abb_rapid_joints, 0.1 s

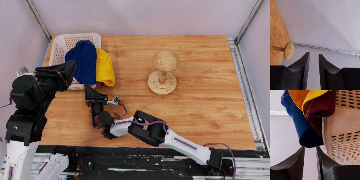R joints 71 159 106 81 58 76, 329 251 126, 96 16 23, 20 20 -96, 22. L joints -8 40 63 -31 1 -91, 254 237 401, 98 -14 -15, 15 1 99, 17. Camera -161 -6 962, 50 3 -87, 3 -100 -2
T_ROB_R: MoveAbsJ [70.8,159.3,105.6,80.7,58.4,76.1], vmax, fine, tool0;
T_ROB_R: g_MoveTo 21.6;
T_ROB_L: MoveAbsJ [-7.6,39.8,62.5,-31.2,0.6,-91.4], vmax, fine, tool0;
T_ROB_L: g_MoveTo 17.2;

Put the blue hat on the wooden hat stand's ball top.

T_ROB_R: MoveAbsJ [70.8,159.3,105.6,80.7,58.5,76.1], vmax, fine, tool0;
T_ROB_R: g_MoveTo 33.8;
T_ROB_L: g_MoveTo 18.0;
